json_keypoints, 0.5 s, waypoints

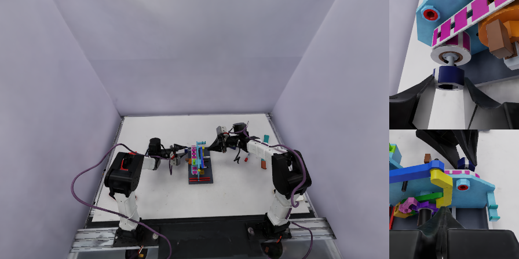R 379 -56 149, -1 98 -20, 100 1 -2, 0. L 413 82 80, 17 -97 -18, -70 1 -72, 36. Camera -55 41 878, 62 -2 -79, -4 -100 0
{"right": {"points": [380.8, -173.8, 172.5, 369.4, -56.2, 149.0, 389.4, -56.0, 148.7]}, "left": {"points": [392.6, 198.0, 101.4, 393.1, 81.9, 60.4, 431.9, 81.3, 100.2]}}

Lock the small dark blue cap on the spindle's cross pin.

{"left": {"points": [393.7, 196.8, 100.0, 399.1, 80.9, 62.3, 430.0, 80.5, 93.3]}}
